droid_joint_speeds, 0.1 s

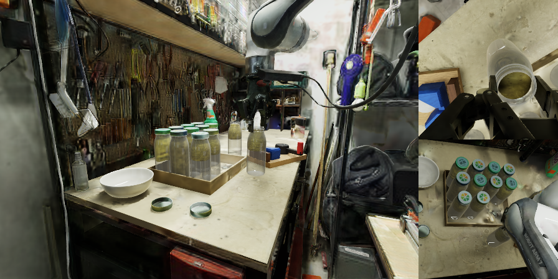R joints -5 -5 -15 -127 -1 125 17, 489 -176 165, 0 0 -100, 61 80 0, 46. Camera 311 492 262, 46 -87 -19, -88 -47 -1

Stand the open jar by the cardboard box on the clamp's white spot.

[-0.04, -0.07, -0.06, 0.29, 0.01, -0.33, -0.17, 0.93]
